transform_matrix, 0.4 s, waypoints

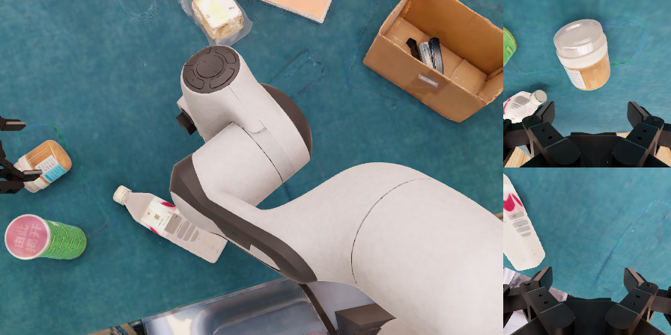R 376 -32 148, -20 -8 -98, 54 -84 -4, 85. L 490 335 121, 9 -57 -82, 98 19 -2, 85. Camera 215 -5 1077, 17 -4 -98, -20 -98 0
right matrix: 0.816 0.540 -0.205 0.376 0.535 -0.841 -0.084 -0.032 -0.218 -0.041 -0.975 0.148; gripper: 0.085
left matrix: -0.171 0.981 0.093 0.490 0.801 0.193 -0.566 0.335 -0.574 -0.023 -0.819 0.121; gripper: 0.085

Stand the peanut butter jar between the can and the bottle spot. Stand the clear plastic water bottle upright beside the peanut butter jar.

right matrix: 0.811 0.560 -0.171 0.362 0.549 -0.829 -0.112 0.024 -0.205 -0.003 -0.979 0.132
left matrix: -0.258 0.959 0.118 0.478 0.866 0.284 -0.412 0.334 -0.429 -0.004 -0.903 0.125
